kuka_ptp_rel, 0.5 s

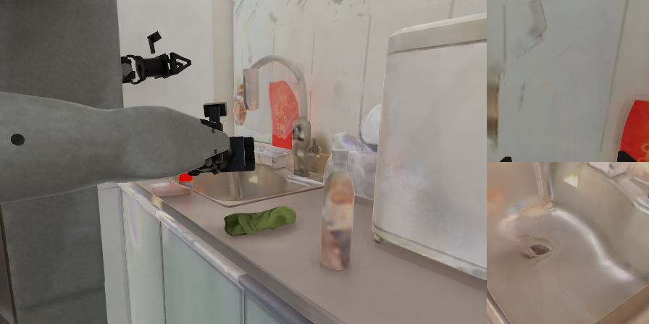R joints 42 -32 -3 130 -13 -6 33, 333 -146 873, 60 76 -27, 80 -60 7, 89. L joints -26 5 13 -145 16 22 -4, 431 318 1117, 98 12 14, 11 -99 6, 52. Camera -10 -785 1002, 51 84 -18, 85 -52 0

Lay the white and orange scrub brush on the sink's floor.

R: PTP_REL {A1 -0.58, A2 -3.09, A3 0.88, A4 -1.02, A5 -2.56, A6 3.68, A7 7.30}
L: PTP_REL {A1 5.45, A2 0.89, A3 4.26, A4 -2.02, A5 4.61, A6 2.21, A7 1.40}
L: GRIP(41.0)
